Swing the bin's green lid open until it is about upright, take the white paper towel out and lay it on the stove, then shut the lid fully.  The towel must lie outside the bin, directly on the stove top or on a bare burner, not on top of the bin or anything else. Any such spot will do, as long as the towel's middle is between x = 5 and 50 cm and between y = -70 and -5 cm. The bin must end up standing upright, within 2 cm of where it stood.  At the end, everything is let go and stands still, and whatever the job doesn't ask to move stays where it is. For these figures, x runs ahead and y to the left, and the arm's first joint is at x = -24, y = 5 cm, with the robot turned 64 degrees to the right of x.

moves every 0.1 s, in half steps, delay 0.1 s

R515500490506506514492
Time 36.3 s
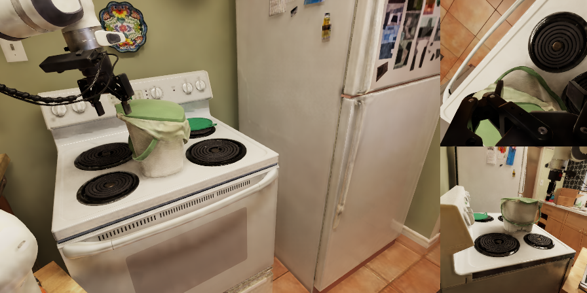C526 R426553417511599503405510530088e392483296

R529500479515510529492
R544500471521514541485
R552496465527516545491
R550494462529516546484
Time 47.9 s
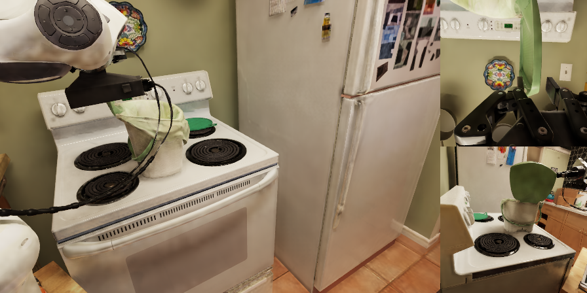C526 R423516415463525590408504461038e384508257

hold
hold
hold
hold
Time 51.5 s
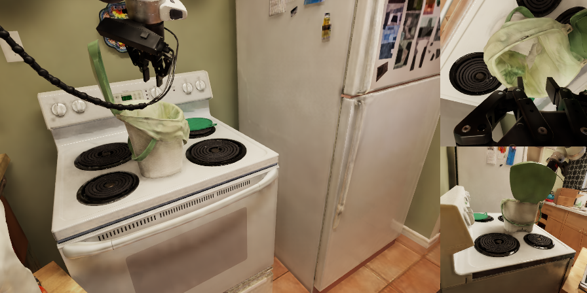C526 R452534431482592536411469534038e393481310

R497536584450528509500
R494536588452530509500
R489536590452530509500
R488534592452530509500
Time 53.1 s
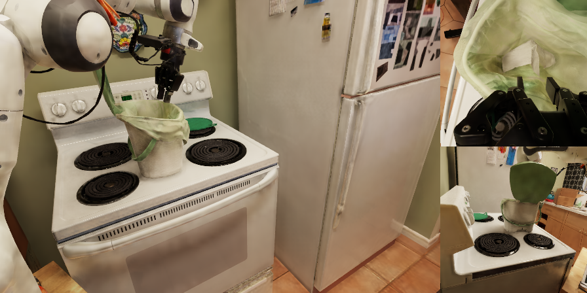C526 R450554457468593482433491574038e433498358

R482496534491508495500
R485492529493506494500
R487490525498506493500
R486486521500504492500
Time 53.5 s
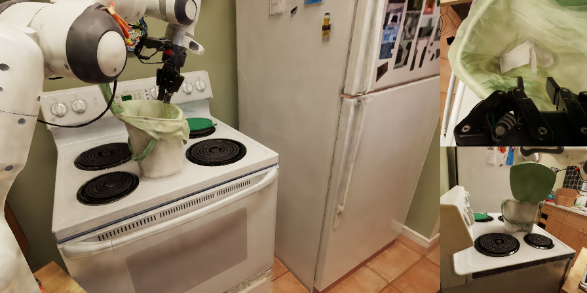C526 R449555460466591478435493576038e435503363

R485484516500504492500
R484484512500502492500
R482484512501502490500
R485488510500502492500
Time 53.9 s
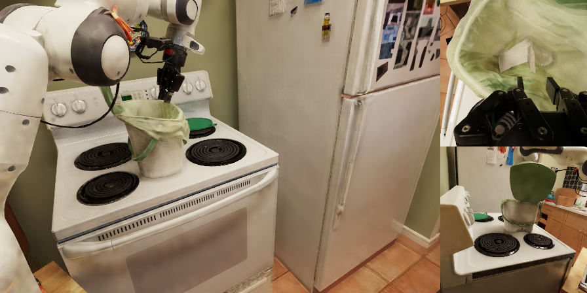C526 R449554461466592479435494576038e435504364

R490492507500502494500
R498496501
hold
R505500495
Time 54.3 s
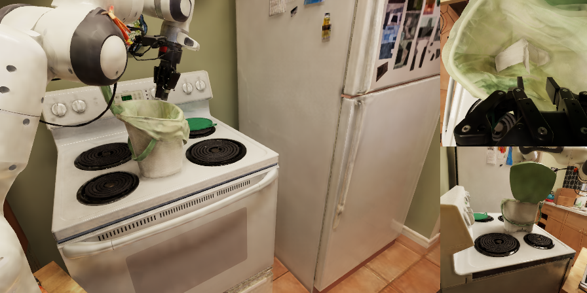C526 R447553462469593479436496577038e434504365

R504500495
R501500496
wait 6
R487528494
R478556490
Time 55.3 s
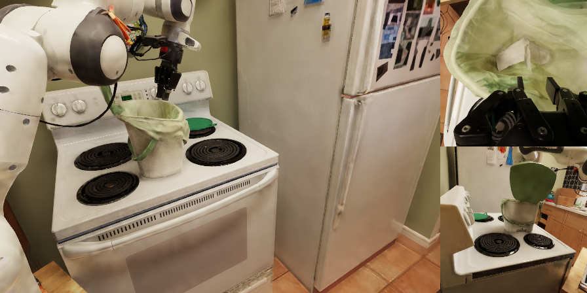C526 R448553462469593479436496577038e434503365

R472574490
R465586490
R462590487
R462584487
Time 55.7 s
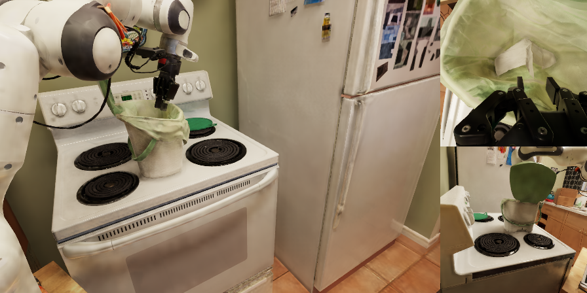C526 R445564461469592477436498577038e433501362

R465578484
R469570483
R475552487506500502500
R480538490506500502500
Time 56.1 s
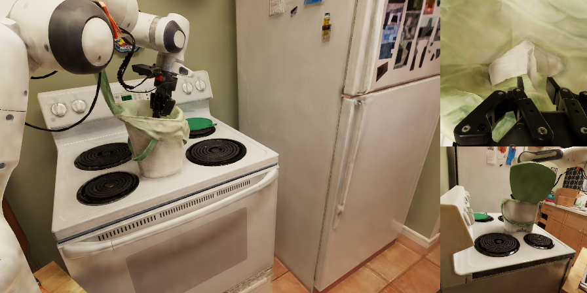C526 R441576458469592476436499577038e431498360

R486520498508500502500
R489508503508498502500
R491500508508498502500
R493496510508498502500
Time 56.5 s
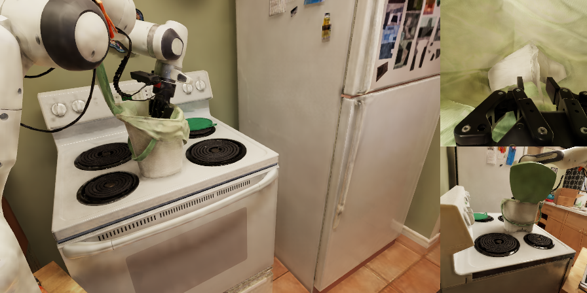C526 R439580456470592476436499577038e430497358

R492498512508500502463
R492498512508500502463
R493500509506500502466
R496500505504500501475
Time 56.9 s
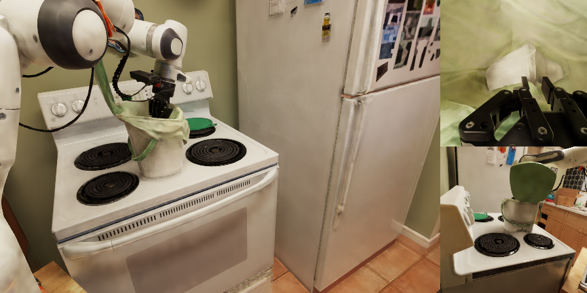C526 R439579457469593478436497577021e430496357

R497500503502500501484
R498500501500500500493
hold
hold
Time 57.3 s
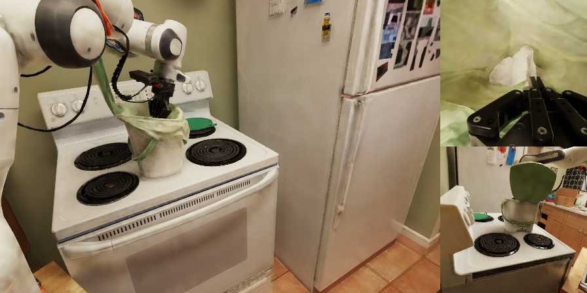C526 R438579458469593479436496577003e430496357

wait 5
R504490501
R505480504
R512454508504502499498
R518428511509504498498
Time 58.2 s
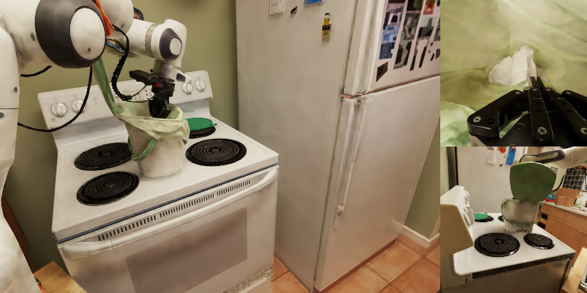C526 R439579458469593480436496577003e429496357

R526404510517508499498
R530388504521510498498
R537378494530514496497
R543374487538516492498
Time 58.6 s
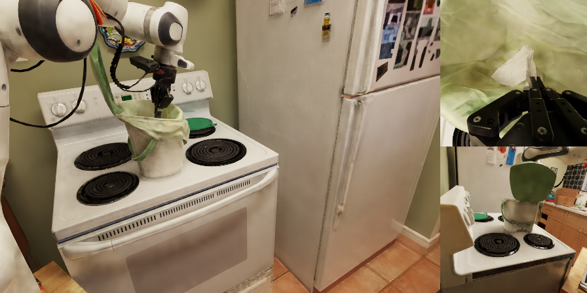C526 R442566460470595489440489579003e428493352

R549376483542518491498
R549382472544518490498
R551386469545518488497
R551390467547520488498
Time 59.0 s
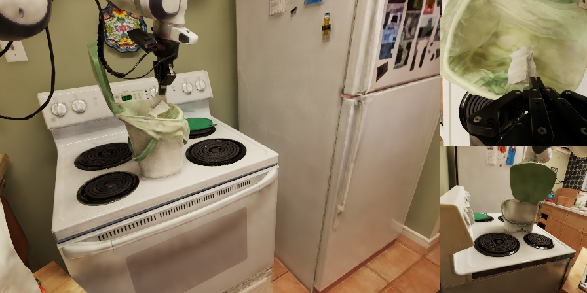C526 R450546460473595513447474580003e421486341

R533426472532514490497
R517464476519508493498
R502494486507502496498
R499508498
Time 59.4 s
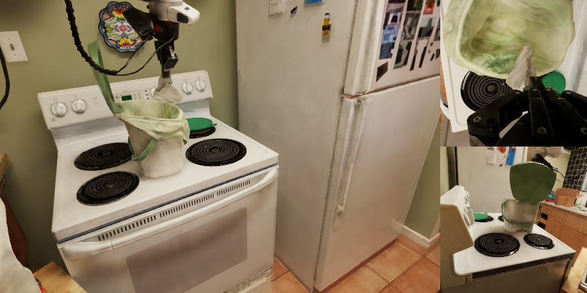C526 R455534456479593530451463579003e412482330

R499508502
R501504504
hold
R501498502
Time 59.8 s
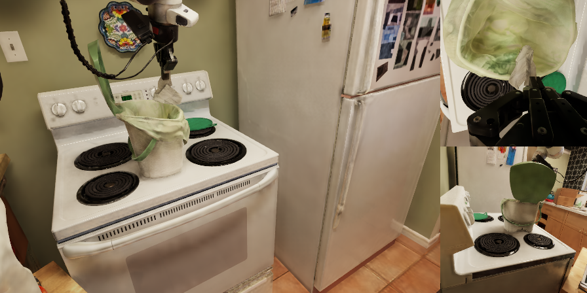C526 R455535456479593531451463579003e411481329

R499496502
hold
hold
hold
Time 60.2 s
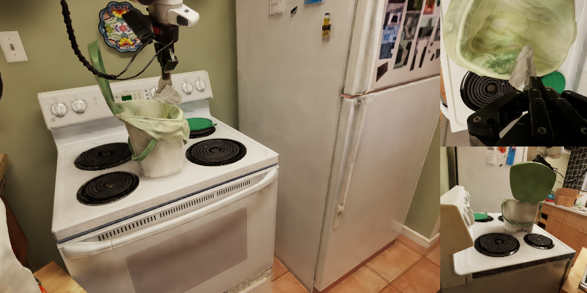C526 R455535456479593531451463579003e411481329

hold
hold
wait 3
R530498513505502504498
R556500524509502507498
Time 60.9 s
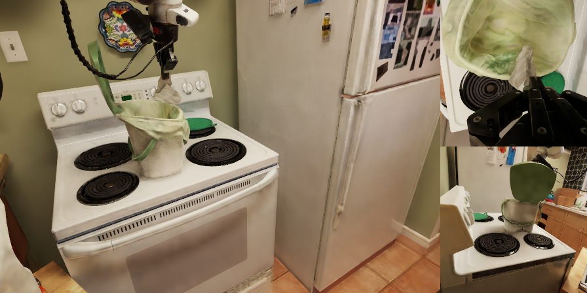C526 R455535456479593531451462578003e411481330

R579500537514502508498
R569506536512500508498
R575508542512500510498
R579508545512500510498
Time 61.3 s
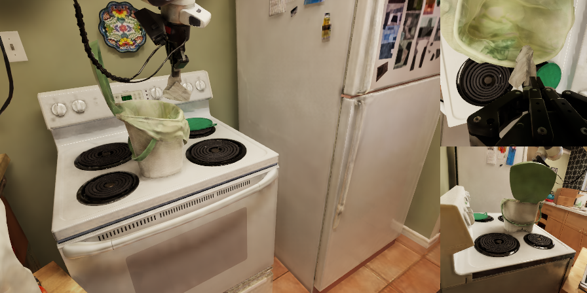C526 R464534459478590537453456577003e415482332

R588504550516502511498
R573504542512500510498
R575512542512500510498
R577520545514500510498
